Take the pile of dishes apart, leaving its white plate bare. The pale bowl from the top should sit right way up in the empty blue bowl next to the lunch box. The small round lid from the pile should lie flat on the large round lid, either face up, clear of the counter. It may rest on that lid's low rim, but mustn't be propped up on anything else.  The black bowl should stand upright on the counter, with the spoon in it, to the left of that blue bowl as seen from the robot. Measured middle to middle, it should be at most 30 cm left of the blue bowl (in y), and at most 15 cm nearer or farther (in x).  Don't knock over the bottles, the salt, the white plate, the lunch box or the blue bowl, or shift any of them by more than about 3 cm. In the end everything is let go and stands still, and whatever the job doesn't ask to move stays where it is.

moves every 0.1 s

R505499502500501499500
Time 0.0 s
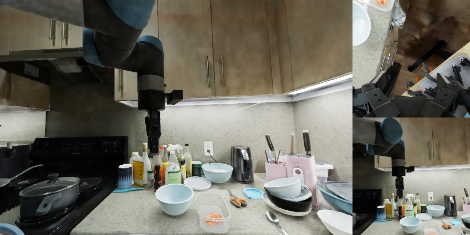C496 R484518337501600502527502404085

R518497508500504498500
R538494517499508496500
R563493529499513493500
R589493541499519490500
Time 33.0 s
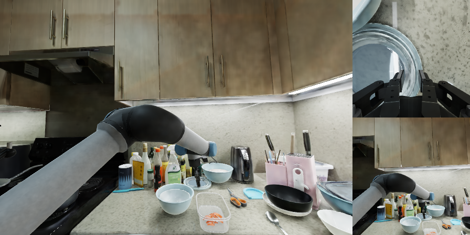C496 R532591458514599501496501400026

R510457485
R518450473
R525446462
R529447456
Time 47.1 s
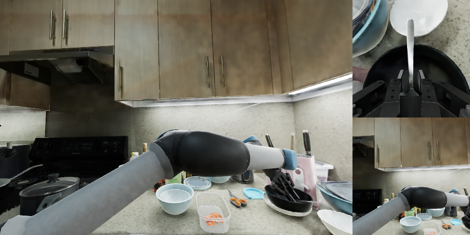C496 R630585399542584466412528461024

R496492503503495503500
R492485504506490506500
R488477504509486508500
R484473499511482511500
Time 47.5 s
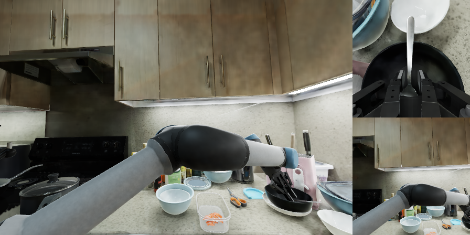C496 R628583400540587472414525456024

R481470494513479512500
R478469487514478513500
R476469483515477514500
R474469480515477514500
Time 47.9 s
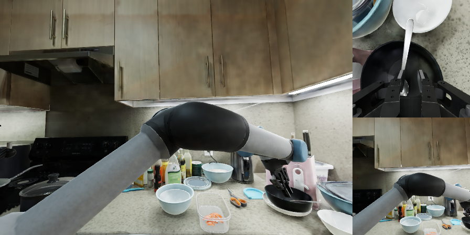C496 R623577398533594489420521443024

R474469478516477514500
R474470478515477513505
R475471478515478513505
R478474480513481511506
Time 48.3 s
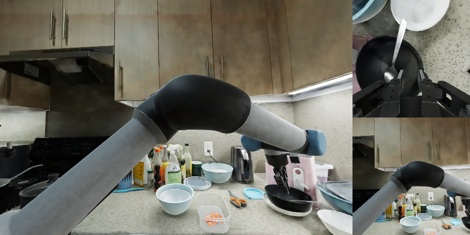C496 R616571393522597506430520431026

R481477482511483510506
R487483487508488507500
R492487491505493504500
R496491495503496502500
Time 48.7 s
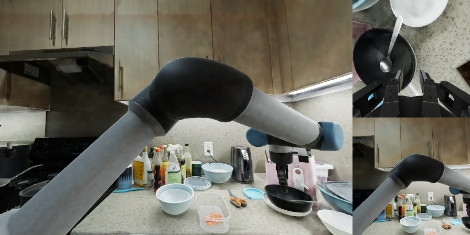C496 R613567390514598515437521425030

R498493497
R499495498
R500495498
R500496498
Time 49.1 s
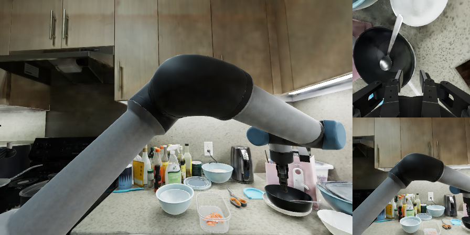C496 R612567389513598516437521425030

R500497498
hold
hold
hold
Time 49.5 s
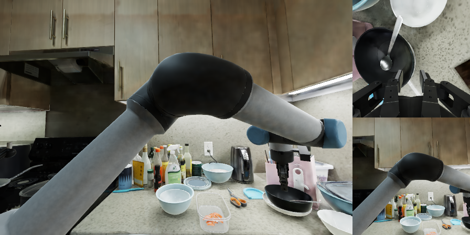C496 R612566389513598516437521425030

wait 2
R501507501
R502513501
R503519501
R503520501
R503523501
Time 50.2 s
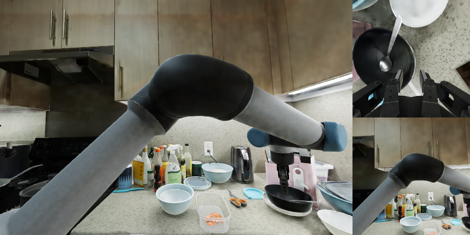C496 R613568389514598516437522425030

R503525501
R503527502
R503529502
R503528502
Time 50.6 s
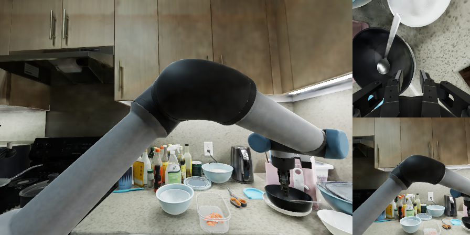C496 R613573389514598517438522425030

R503528502
R503529503
R503529503
R503527503
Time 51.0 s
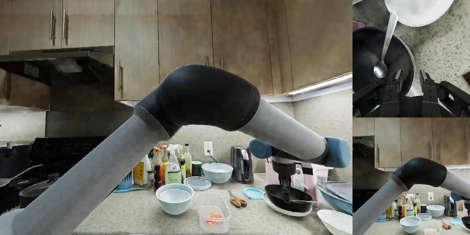C496 R614578390514598517437522425030

R502524503
R502521503
R501518503
R500515503
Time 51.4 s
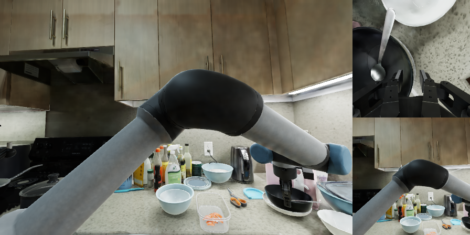C496 R615582390514598516437522425030

R500512503
R499509502
R499507502500500500470
R499506502500500500470
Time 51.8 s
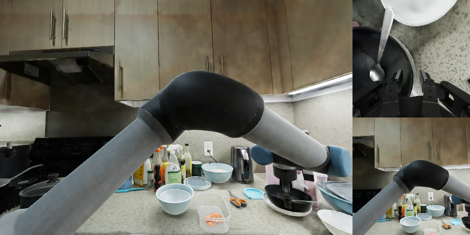C496 R615583390514598516437522425030

R499506502500500500470
R499506502
R499505501499500501485
R499503501499500501494
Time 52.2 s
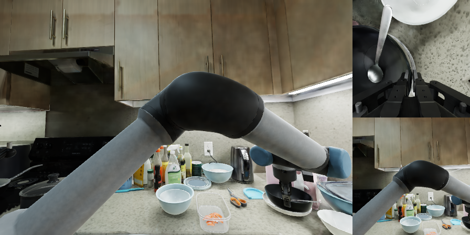C496 R615584390514598517437522425006

R499503500499500501494
R499503500500500501494
R499503500
R499503500
R499503500
R499503500
R499492499
R499481499
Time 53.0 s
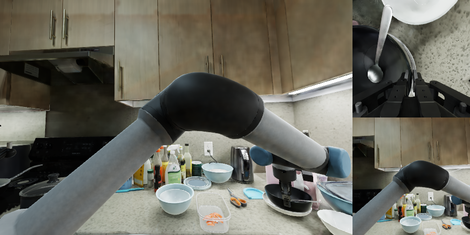C496 R615584391514598516437521425006

R491464495
R484446492
R469435484
R455431477
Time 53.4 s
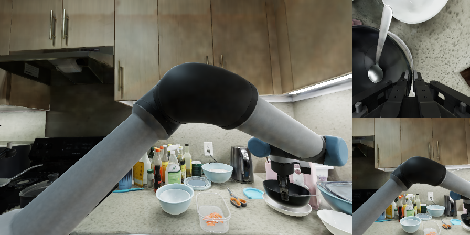C496 R611575389513598516437520425006

R460445480
R454447476
R451448474
R452451475
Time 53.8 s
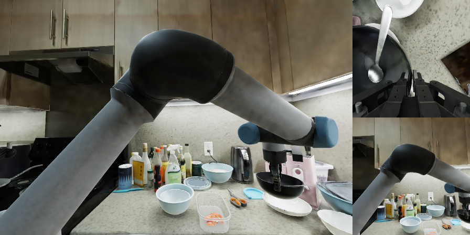C496 R600564383513598516437520425006

R455454476
R467465482
R479474488
R489482493
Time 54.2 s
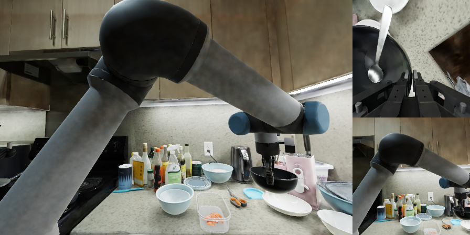C496 R591556379513598516437520425006

R495487496
R498490497
R499492498
R500493498
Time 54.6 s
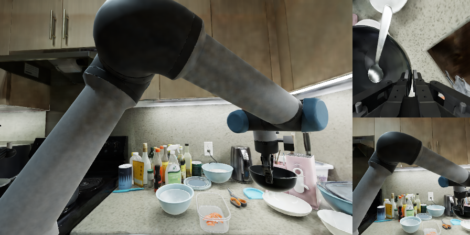C496 R590554378513598516437521425006

R501495499
R501497500
hold
hold
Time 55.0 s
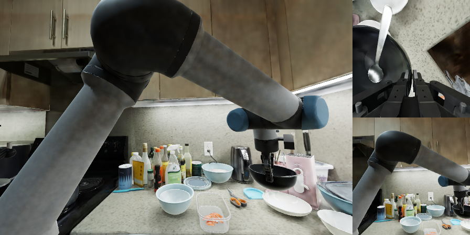C496 R590553378513598516437521425006

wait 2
R494501506
R474501520
R442501540499500501494
R403502561498500501494
R412501554
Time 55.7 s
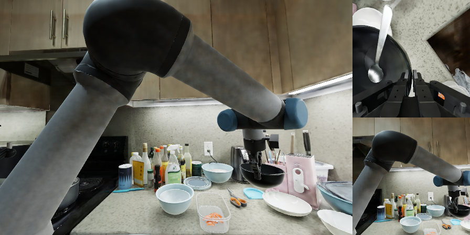C496 R579553386513598516437520425006

R381502564
R407502547
R372503554498500500494
R399503539
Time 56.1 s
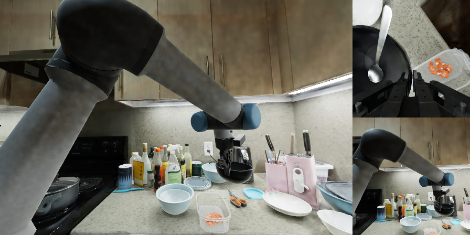C496 R554553399512598515437519425006

R361505543
R390504530
R353506529498500500494
R385505519
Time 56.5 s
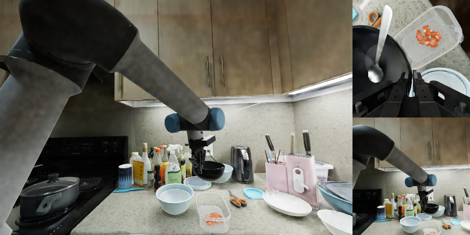C496 R524554408512598513437518425006

R352507513498500499494
R385506506
R357509496
R390507494
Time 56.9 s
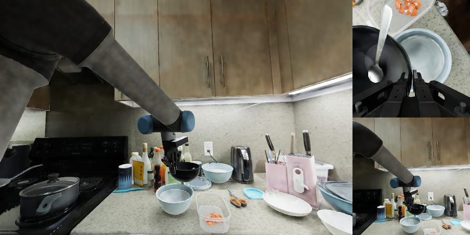C496 R493556410513598512437517425006

R367510482500499498494
R399508483
R382510472501499497494
R377512462501500497494
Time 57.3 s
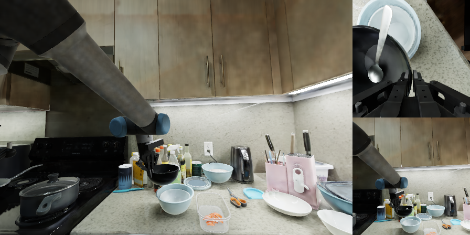C496 R465557406514598512437518424006

R401510466
R404511461
R418510461501500498494
R434509466
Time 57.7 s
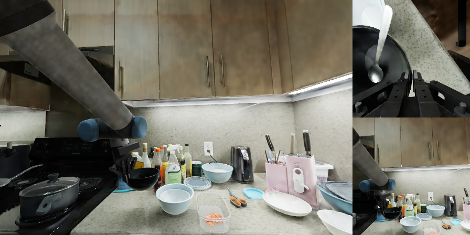C496 R441560398515598513437520425006

R454507475
R473505484
R486503491
R493502495
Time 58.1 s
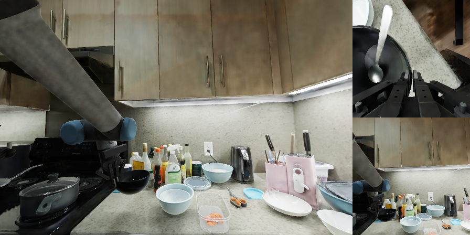C496 R433561393516598514438521425006

R497502497
R498502498
R499502498
hold
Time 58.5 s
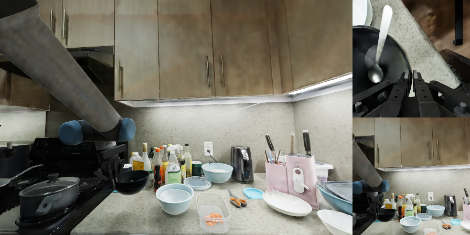C496 R432561392516598514438521425006

hold
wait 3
R500505501
R500511501
R500517501
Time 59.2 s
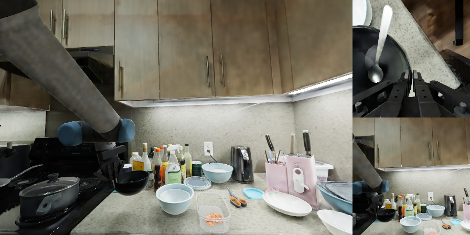C496 R432562392516598514438521425006

R500522500
R500525500
R500526500
R500527500
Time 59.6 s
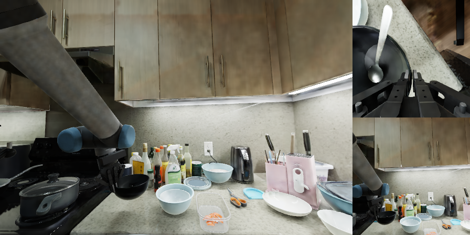C496 R432567392516598514438521425006

R500523500
R500523500
R500524499
R500525499
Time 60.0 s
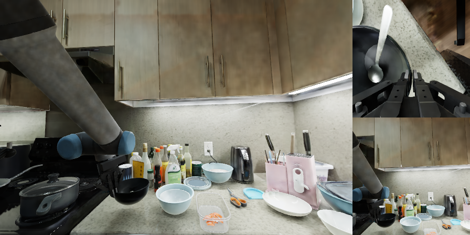C496 R432571392516598514438521425006

R500526499
R500523500
R500523500
R500524500
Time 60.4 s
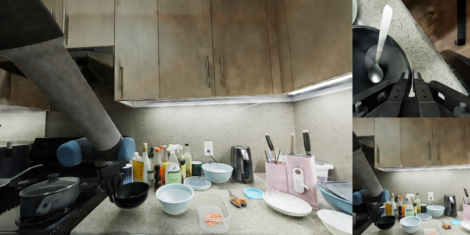C496 R432577392516598514438521425006

R500525500
R500522500
R500519499
R500516499
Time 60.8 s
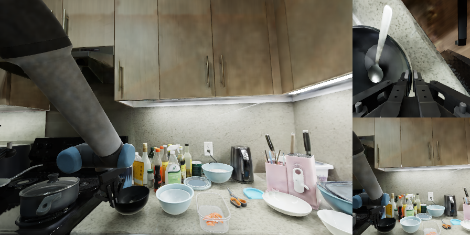C496 R432582392516598514438521425006

R500513499
R500510499
R500508500
R500505500
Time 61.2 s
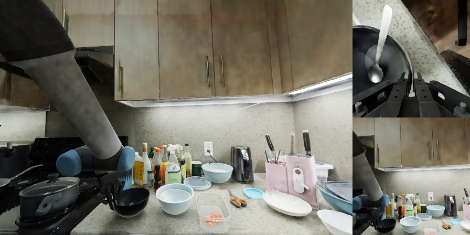C496 R432584392516598514438521425006

R500504500
R500503500
R500503499500500500522
R500503499500500500522
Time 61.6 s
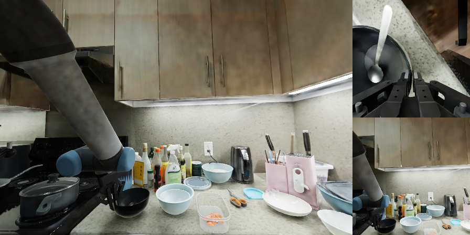C496 R432585393516598514438522425006

R500502499500500500522
R500502499500500500522
R500501499500500500510
hold
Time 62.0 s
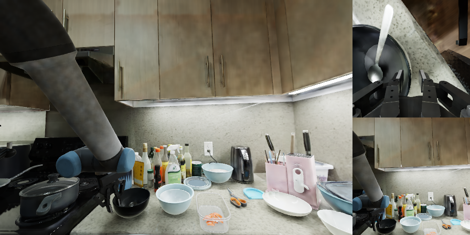C496 R432585392516598514438522425028

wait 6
R499491499
R498483498
R495465495500500500514
R492450494500500500514
R490438492500500500532
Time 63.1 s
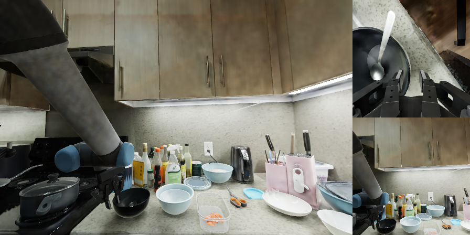C496 R431579391516598514438521425034

R488430491500500500532
R489434492500500500529
R490440493501500500528
R493457495501500500514
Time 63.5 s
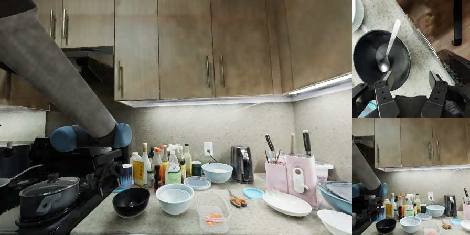C496 R429564389516598514438521424065

R495471497501500500510
R497483499
R498490500
R499494500
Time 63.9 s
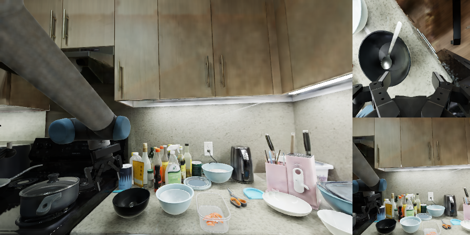C496 R428559388516598514438521425070

R499496501
R499497501
R500498501
hold
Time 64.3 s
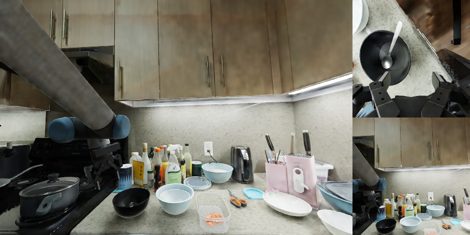C496 R428558388516598514438521425070

hold
hold
hold
hold
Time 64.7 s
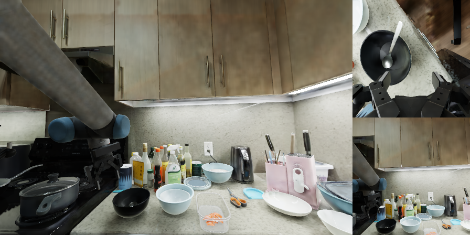C496 R428558389516598514438522425070

hold
hold
hold
hold
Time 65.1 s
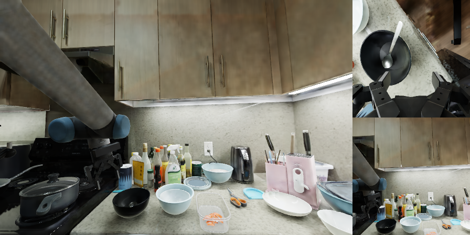C496 R428558389516598514438522425070

hold
hold
hold
hold
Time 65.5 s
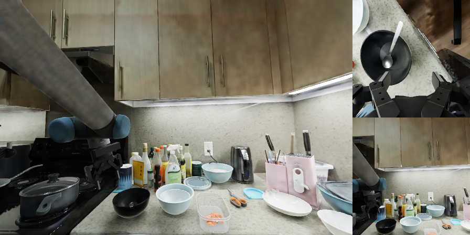C496 R428558389516598515438522425070

done
